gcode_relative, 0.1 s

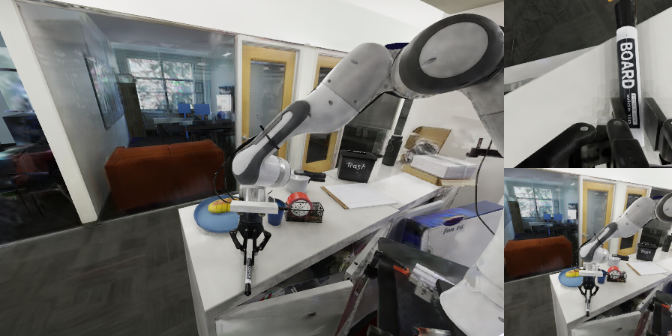R 540 166 18, -29 50 -82, 86 51 0, 16. Camera 323 506 500, 49 -78 -39, -84 -55 3

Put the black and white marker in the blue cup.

G91 G1 X-0.2 Y-2.4 Z8.7 A-0.7 B-0.1 C-0.3 S0.3
